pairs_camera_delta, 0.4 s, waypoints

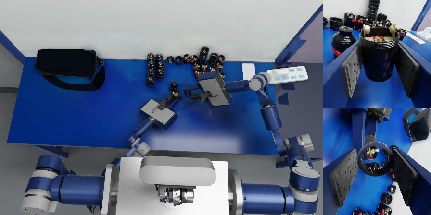R 125 -66 1206, -74 7 67, -51 -71 -49, 39. L 69 -53 1299, 64 -63 44, 76 46 -45, 35. Camera 1297, 1 -30 -95

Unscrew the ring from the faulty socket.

R: grip=-39 | L: position x=+16 y=+4 z=+15 rotation rx=+6.2 ry=-7.1 rz=+4.5 grip=-35
